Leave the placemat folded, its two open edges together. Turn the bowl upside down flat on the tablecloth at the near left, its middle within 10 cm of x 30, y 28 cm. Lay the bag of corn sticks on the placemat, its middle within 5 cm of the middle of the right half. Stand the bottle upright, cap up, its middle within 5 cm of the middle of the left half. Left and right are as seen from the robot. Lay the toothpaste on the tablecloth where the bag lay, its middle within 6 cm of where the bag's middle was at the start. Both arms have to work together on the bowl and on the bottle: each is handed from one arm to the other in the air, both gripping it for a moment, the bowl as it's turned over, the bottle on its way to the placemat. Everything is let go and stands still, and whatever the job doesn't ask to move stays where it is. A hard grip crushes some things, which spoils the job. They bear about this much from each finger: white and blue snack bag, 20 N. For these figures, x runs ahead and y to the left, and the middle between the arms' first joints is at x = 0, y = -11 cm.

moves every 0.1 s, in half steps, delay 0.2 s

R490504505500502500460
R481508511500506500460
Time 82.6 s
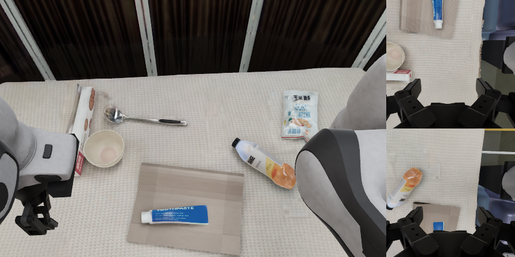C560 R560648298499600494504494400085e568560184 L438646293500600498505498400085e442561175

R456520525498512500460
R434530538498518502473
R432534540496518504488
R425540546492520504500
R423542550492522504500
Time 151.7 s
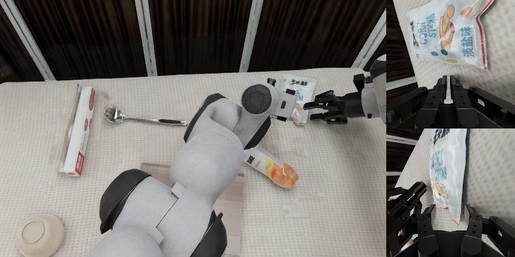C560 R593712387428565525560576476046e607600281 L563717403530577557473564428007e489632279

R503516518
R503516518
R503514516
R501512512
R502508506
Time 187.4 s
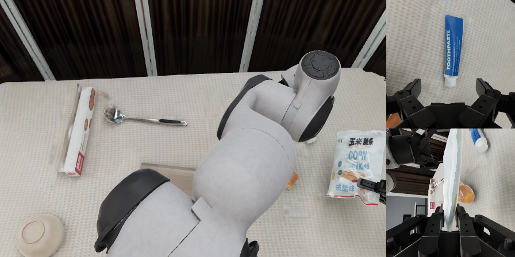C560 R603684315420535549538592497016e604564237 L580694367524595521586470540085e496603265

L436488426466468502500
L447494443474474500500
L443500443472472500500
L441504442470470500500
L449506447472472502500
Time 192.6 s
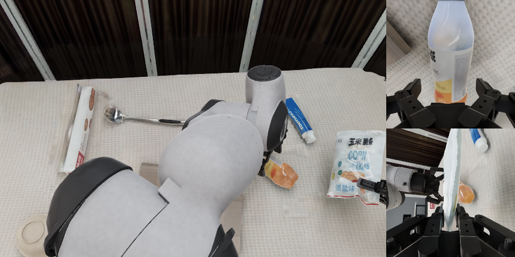C560 R603684315420535549538592497016e603564237 L556711340521596482562501579085e488591264

L506512506
L506500506
L506494504502502498460
L506494502500502498460
L504496500500502498460
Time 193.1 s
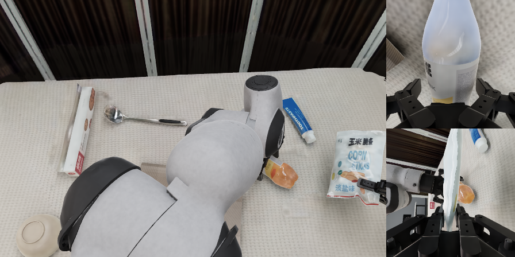C560 R603684315420535549538592497016e603564237 L556717341521596483562501579085e489595266

L502498498500502498465
L500502498500502500479
L500502498500502500479
L500500498500502500479
hold
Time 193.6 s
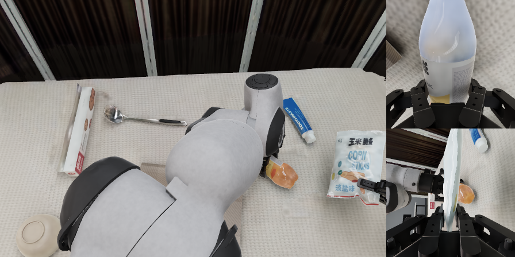C560 R603684315420535549538592497016e603564237 L556717341522596483562500578055e489595266

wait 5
L498498498
L498496498
L500476498
L500458498
L498428498
L496398498
L494400500502500500490
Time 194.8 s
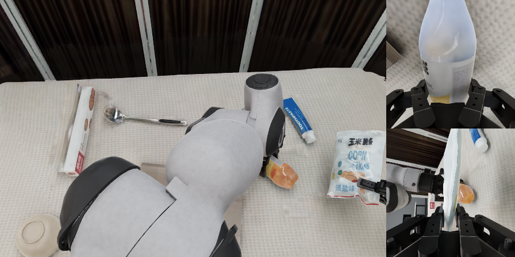C560 R603684315420535549538592497016e603564237 L557716341522596483563500578055e489594265

L480398499508506498490
L464406498516510499490
L444424493524520497490
L428436490532528496490
L421446485538532494490
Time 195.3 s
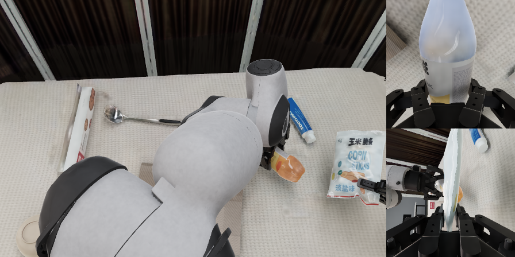C560 R603684315420535549538592497016e603564237 L558704342525596485566495575055e486588263

L415452483540534494490
L417452479541536492490
L421450477539536490490
L425446480539536488490
L427446480539536486490
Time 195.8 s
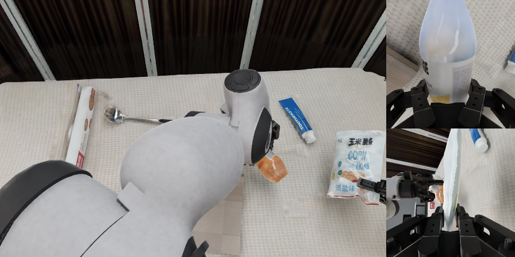C560 R603684315420535549538592497016e603564237 L545699342529596503581474553055e478576256

R490502499 L427446482539534486490
R480502497500496500500 L427446482539534486490
R452508491500492500500 L429448484541534488490
R424512490500486498500 L429448486541536488490
R405514486500482498500 L435450488539532490490
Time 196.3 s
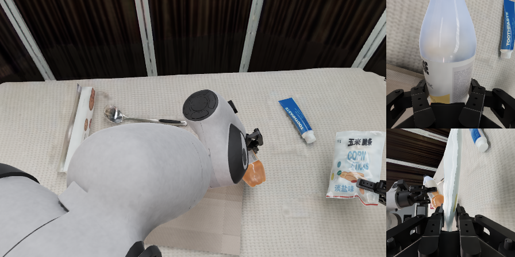C560 R602684315420534549538593497016e603563237 L535696341539591516587458527055e469569254

R395516486500482496500 L440452490537530492490
R405516486500484494500 L448456495530526494490
R407516484500484494500 L452458495530524494490
R409514485500484494500 L454458497531524492490
R417514485502484496500 L458460496529522492490
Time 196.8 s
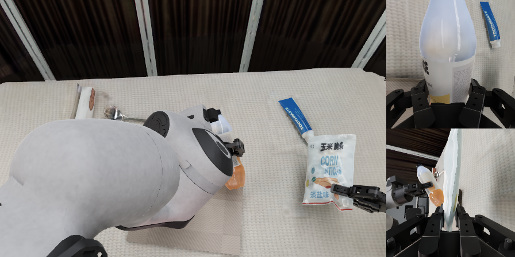C560 R584687312415534541537593501016e600562240 L523693339550583526586449497055e459565253

R413514485502484496500 L458458496529524492490
R411516485502482496500 L458456496529526490490
R415514487502484496500 L460456494527524490490
R413516487502484494500 L458456494529524490490
R409516487502482494500 L454458493529524490490
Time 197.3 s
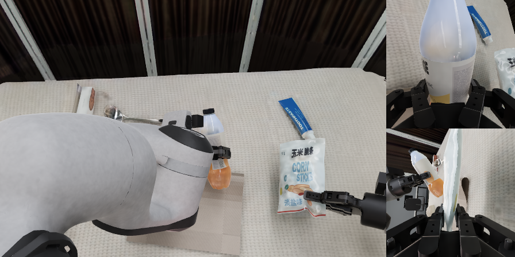C560 R569690309412534534538593505016e596561242 L517691339558576530582447476055e454563252

R415514487500484494500 L456458493529522490490
R413514485500482496500 L454460493529524490490
R411514485502482496500 L454458491529524488490
R417512487502484496500 L456460491527522488490
R413514487502482496500 L456460491529522488490
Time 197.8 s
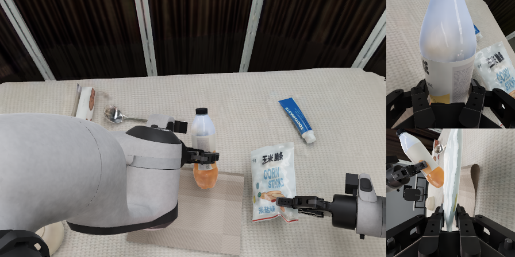C560 R553693307410535525538592508016e592561245 L510690338567568531573449455055e450562249

R409514487502482496500 L454460491529524488490
R413514489504482498500 L458462492529522490490
R409516489504482498500 L457462489529524490490
R407518488504482498500 L455464487529526490490
R414518491502484500500 L459466486525526491490
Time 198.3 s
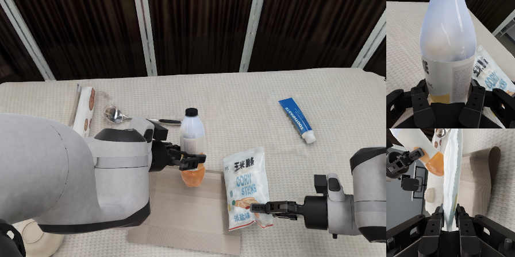C560 R537695303409537517540591512016e588561249 L502688338575558532562454436055e445561249

R416518493502484502500 L453466485529530490490
R418518495502486504500 L449468485533534488490
R436516500502490504500 L443470483535538486490
R452514503502492504500 L439476484535538486490
R469510508502494506500 L439484486535540486490
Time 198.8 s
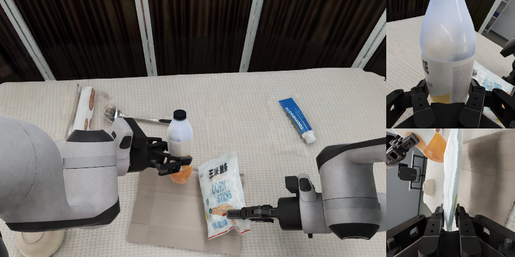C560 R523697300409540508541590516016e584561252 L494685337583548528547465419055e441561249

R481506513502498506500 L442488491535538486490
R485504515502498506500 L460490496525530489490
R487504517504498506500 L466490500521526489490
R487504517504498506500 L472490498519526491490
R487504517502498506500 L474486496519526491490
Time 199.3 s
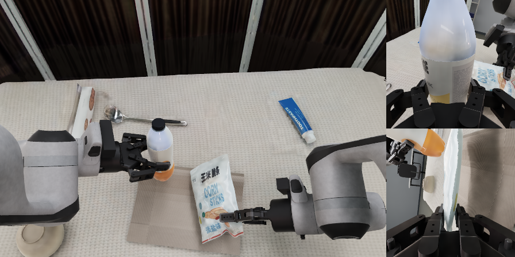C560 R520698299409540506541590517016e583562253 L483684335591537519527483405055e434563253

R487504515502500506500 L476488497515522491490
R487504513 L476488495512520493490
R492504508 L478488493510518493490
R494502502 L478488493510518493490
L478488493508518492490
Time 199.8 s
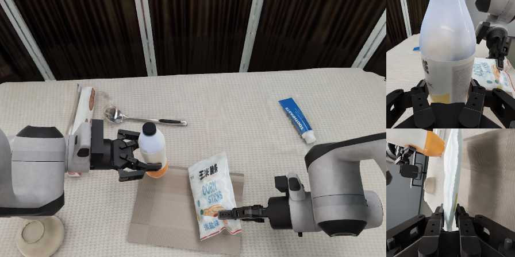C560 R519698301408538506538591518016e586564256 L478683335594532512514495401055e430566257

L478488493506516494490
R504496498 L480490493504514494490
R504496498 L486490493502510494490
R504496498 L490488491500508496490
R504496498 L494488492498508496490
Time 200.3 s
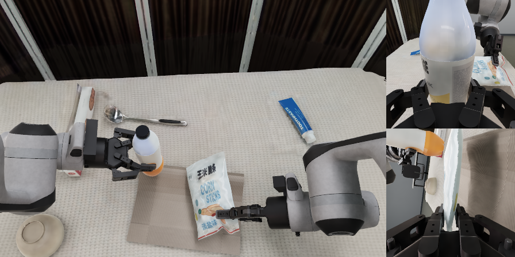C560 R518699301407537506537591518016e587565257 L476683335595529508509500400055e428568259

R504496498 L495488490498508498490
R504496498 L495488490498508498490
R504496498 L494490494496506498490
R504496498 L496492496
R502496496 L498496498
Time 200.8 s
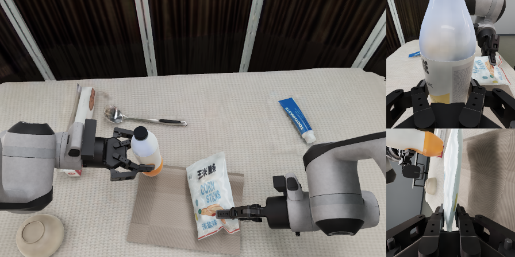C560 R518699301407537506537591518016e587565257 L475683334596528506506501400055e428568259

R502498496
R500498494
R500500494
R498500494
R498500496
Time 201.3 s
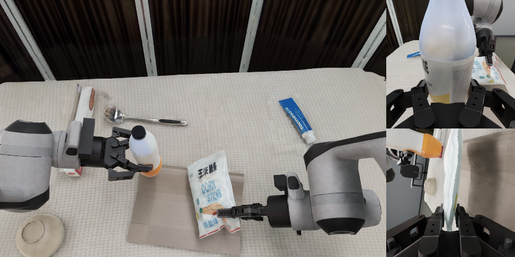C560 R519698302408538507538590519016e586564256 L475682333596528504505500400055e427568259

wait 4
R504506500
R506514498
R512526495
R516538493
R515538491
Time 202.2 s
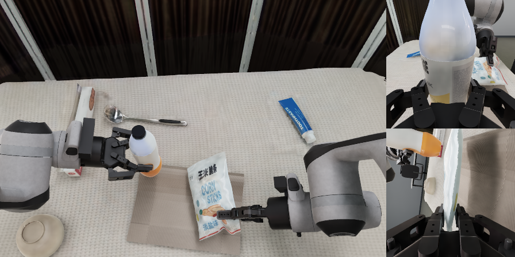C560 R519699301408538507539590518016e587564256 L475682333596528504505499400055e427569259

R507536490
R500530492502494502536
R496526492502494502536
R496526494498494496535
R496530496497496488522
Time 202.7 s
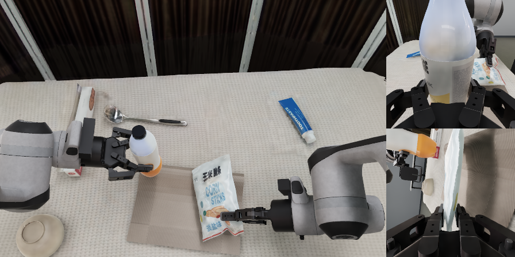C560 R521701300408538508539591516024e588565257 L475682333596528504505499400055e428569259

R492532496489500475509
R486532495484502465500
R494528496480506463500
R506520494480506463500
R534512494482508469500
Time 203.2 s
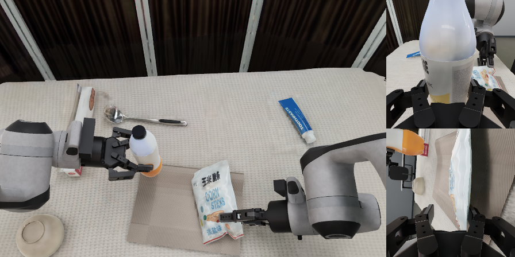C560 R521706300413548507549586512052e586565257 L475682333596528504505499400055e428569259

R556508495486510473500
R570506494487510479500
R577506490487508481500
R581478487489504485508
R583452487491502489508
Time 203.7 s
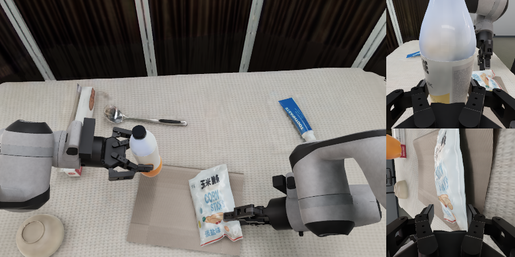C560 R527708301422562507563578500052e578561253 L475682333596528504505499400055e428569259

R567420492493500490507
R550400497497498488500
R507394510497496478500
R473396520496494470500
R440394531496492462500
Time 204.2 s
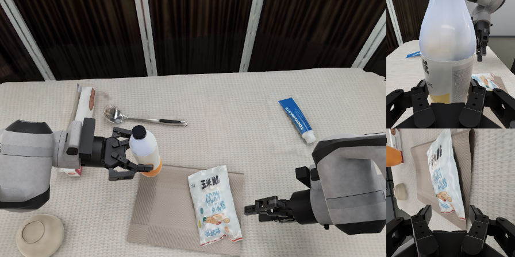C560 R539697303426567507567574495059e568556239 L475682333596528504505499400055e428569259

R420390539496490458500
R409384551496488458500
R408380559498490458500
R410382565498492460500
R412386567498492462500
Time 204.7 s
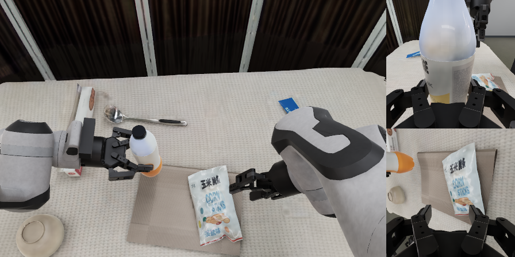C560 R527680311442581503581558496059e549554220 L475682333596528504505499400055e428569259

R410388567498494464500
R408390567498494466500
R402392566498494466500
R400394566498492466500
R390398564498492466500
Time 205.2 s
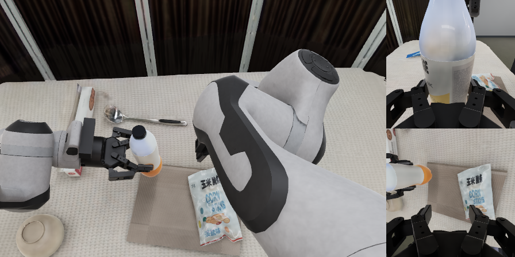C560 R510659322464593501593536500059e541556212 L475682333596528504505499400055e428569259

R382402563496492466500
R383420551496494474500
R393436542495496484500
R416448533494496494500
R444458525494496502500
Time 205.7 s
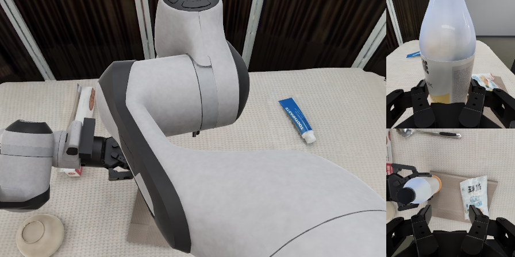C560 R491645330493600503600507503059e539557219 L475682333596528504505499400055e428569259

R459458520494498504500
R475460515
R471468508500498496500
R464474502
R462480502502498494500
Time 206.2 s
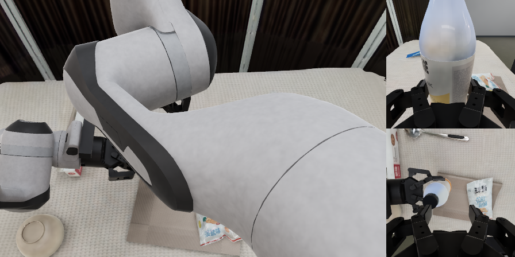C560 R481640333496600499600504505059e541557231 L475682333596528504505499400055e428569259

R464484506502500494500
R469484508502500492500
R473484510504500494500
R475484513504500494500
R475482511
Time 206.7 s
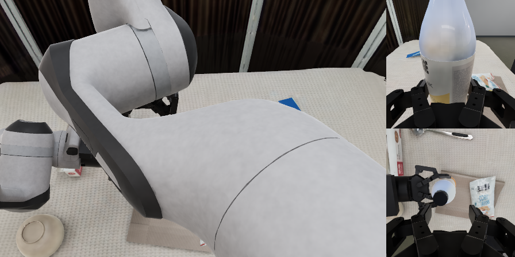C560 R476640332498600499600502505059e537558230 L475682333596528504505499400055e428569259

R477482509
R481482509
R485482509
R487482509
R487480509
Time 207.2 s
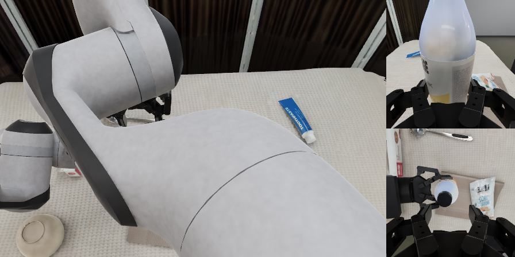C560 R474640332501600500600499506059e533560229 L475682333596528504505499400055e428569259

R489482509
R494488508
R498496504
hold
hold
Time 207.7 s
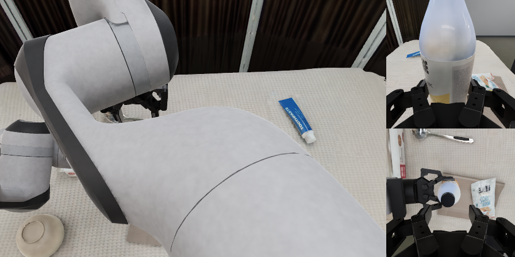C560 R472637333500600500600500505059e532560230 L475682333596528504505499400055e428569259

hold
hold
hold
hold
hold
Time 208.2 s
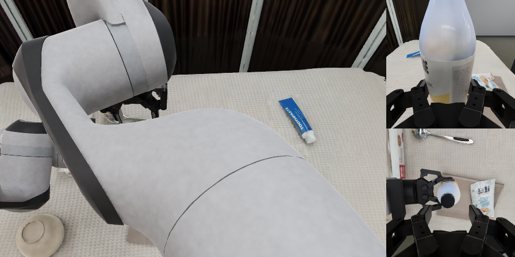C560 R472638334501600501600499505059e531561230 L475682333596528504505499400055e428569259

hold
R496508498
R494516500496500500500
R492530502
R492542504
R496550506
R496552506
R498550506
R498542508
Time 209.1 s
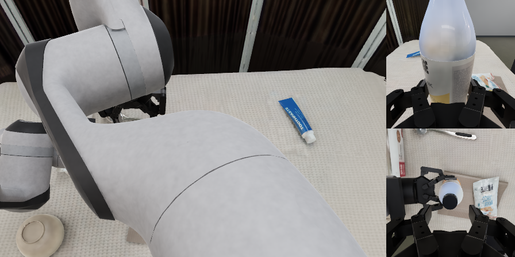C560 R471643333501600497600500506059e528562230 L475682333596528504505499400055e428569259

R498534508
R498528508
R498526508
R498528508
R498528508
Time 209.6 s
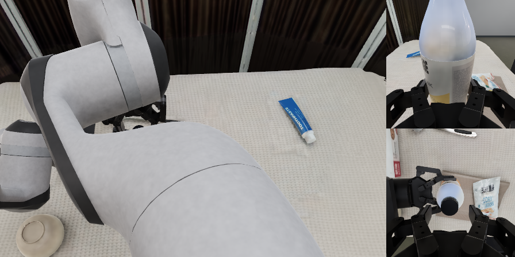C560 R471648333502600497600498505059e525564230 L475682333596528504505499400055e428569259

R498524506
R498520506
R496514506
R496512506
R496510508
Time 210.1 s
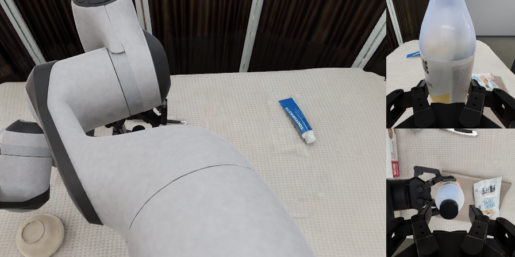C560 R472651333502600497600498505059e525564230 L475682333596528504505499400055e428569259

R496510508
R498510506
R498506502
R500504500500500500460
R500500500498500500460
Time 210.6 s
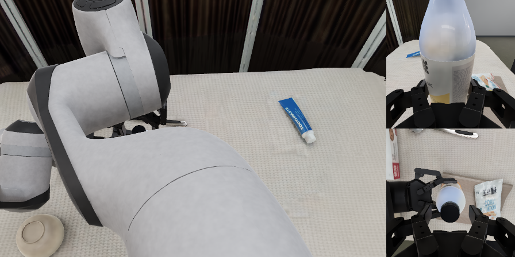C560 R471652334501600499600499505059e525564230 L475682333596528504505499400055e428569259

R500498500498500500460
R500498500498500500470
R500496500500500500483
R500496500500500500484
R500496500500500500484
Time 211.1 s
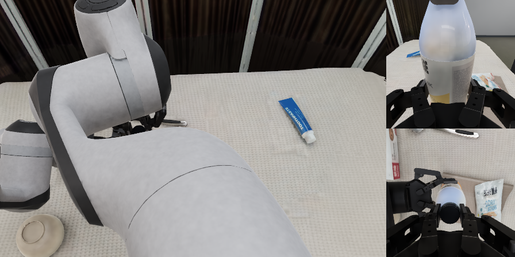C560 R471653334501600498600499506029e525564230 L475682334596528504505499400055e428569259

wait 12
L500500500500500500530
L500500500500500500530
L500500498500500500530
L500502500500498500522
L498506500500498502509
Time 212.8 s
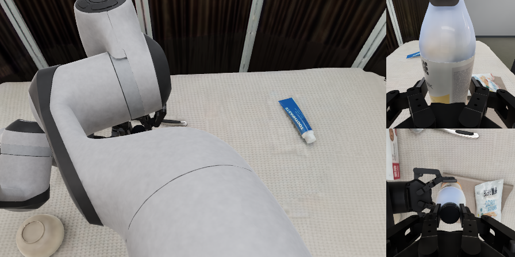C560 R471653334501600498600499505029e525564230 L475681334596527504504499400069e428569259

L498506500
L498506500
L498506500
L498506498
L498506498
L500504498
hold
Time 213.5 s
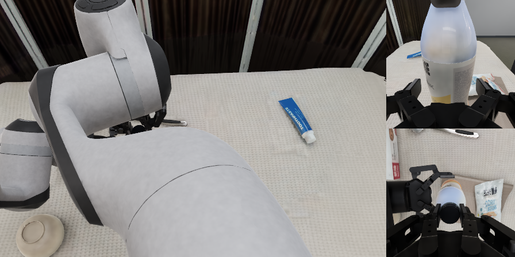C560 R471653334501600498600499505029e525564230 L475681334596528504505500400085e428569259

hold
L500500500
L480492499
L460488498
L432478496
L412468493
R500502498 L409464489
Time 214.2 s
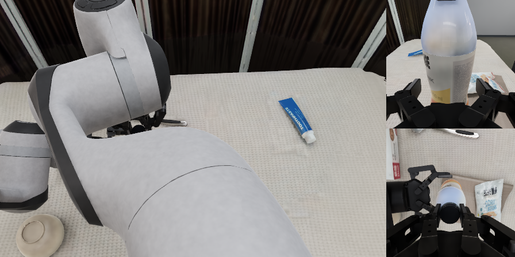C560 R471652334501600498600499506029e525564230 L471682334596528507507499400085e427568259

R505510484 L405460488500506500500
R510518471 L407458488500508500500
R512520469 L430464490498508500500
R519534449 L436462490498508500500
R526546433 L440458490496508500500
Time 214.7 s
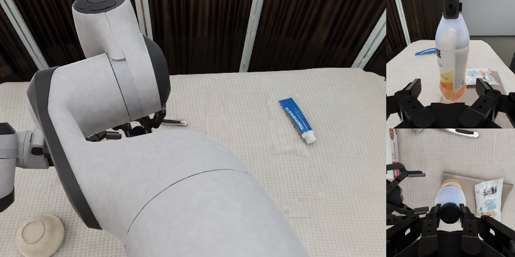C560 R471652332501600498600499506029e525564229 L456677333596528508509501400085e423567256

R528550426504502504490 L441456488496508500500
R527554421502502506490 L455466489496508502500
R520554427500500508490 L469476488496508502500
R516550437498500508490 L483486487496508502500
R511544453498500508490 L493492488496508502500
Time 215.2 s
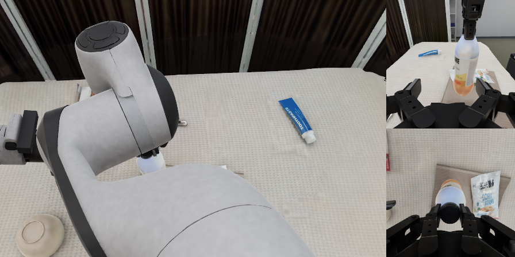C560 R475658323504600501600496505029e530561223 L446671334596527509509501400085e421567254

R506540468498500506490 L493494488496508502500
R503538480500500506490 L493494488496508502500
R501536488 L493494488496508502500
R498532492 L492494492498506500500
R494532492 L494496496
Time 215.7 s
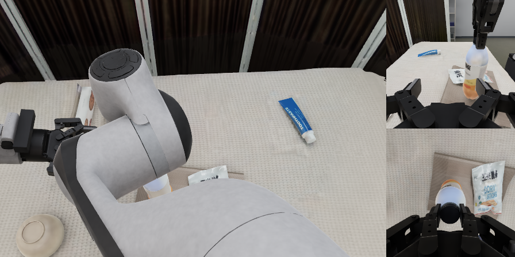C560 R478663316503600500600497506029e535558221 L446670333596528507508500400085e421566253

R494532492 L496498498
R494530496
R496526498
R496522498
R496518498500502506490
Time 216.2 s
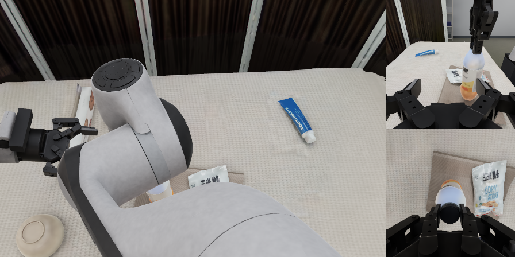C560 R478667315503600500600497506029e535558222 L445669332596528505506500400085e420566253

R494516496500502506490
R494516496500502506490
R494516496500502506490
R494514496
R496510494
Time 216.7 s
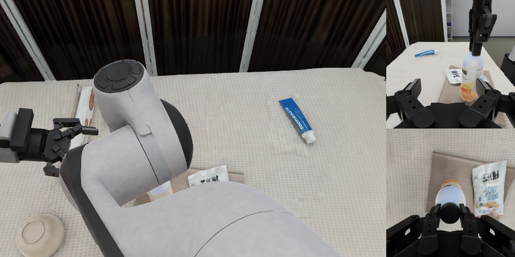C560 R478668316503600501600497506029e535558222 L445669332596528505505500400085e420566253

R496504496
hold
hold
hold
hold
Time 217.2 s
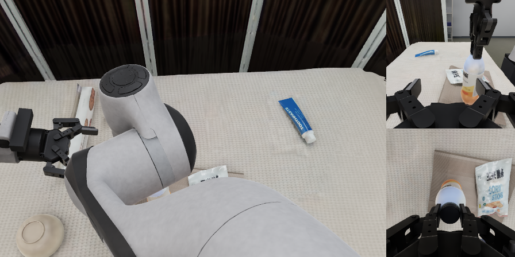C560 R477669315500600500600500505029e536558224 L445669332596528505505500400085e420566253

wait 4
R504498502
R504498502
R504500502
R502502502
R502504502
R502506502
R502506502
R502506502
R504506504502500498536
R504506504502500498536
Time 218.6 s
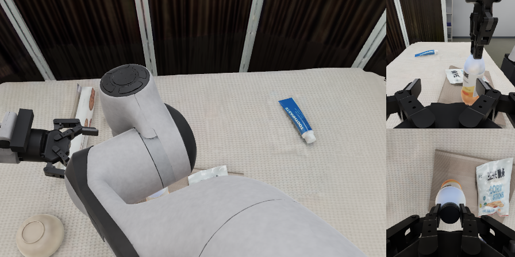C560 R477670315500600499600500505029e537558224 L445670332596527505505499400085e420566253

R504504504502500498536
R504506500500498498526
R504506498500498498513
R504506498
R504506498
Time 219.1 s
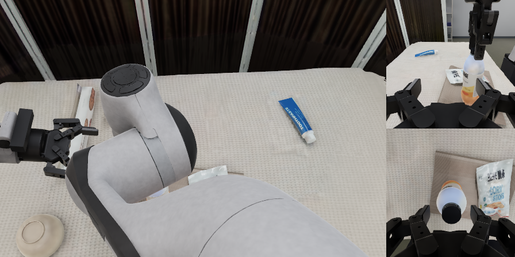C560 R477669315499600500600501505064e537558224 L445670332596527505505500400085e420566253

R504506498
R504504498
R502504498
R502502498
hold
